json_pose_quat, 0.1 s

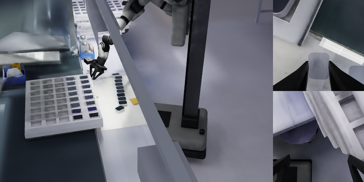R 433 -307 145, 50 -1 -86, 0 -100 2, 89. L 503 421 37, 41 34 -85, 75 -66 9, 31. Base. Camera -114 2149 1079, 17 -83 -53, -98 -20 0
{"right": {"position": [0.433, -0.307, 0.145], "rotation": [0.007, 0.965, 0.002, 0.261], "gripper": 0.089}, "left": {"position": [0.503, 0.421, 0.037], "rotation": [0.071, -0.870, -0.409, -0.266], "gripper": 0.031}, "base": [0.000, 0.000, 0.000]}

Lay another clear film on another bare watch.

{"left": {"position": [0.508, 0.420, 0.045], "rotation": [0.069, -0.869, -0.407, -0.272], "gripper": 0.028}}
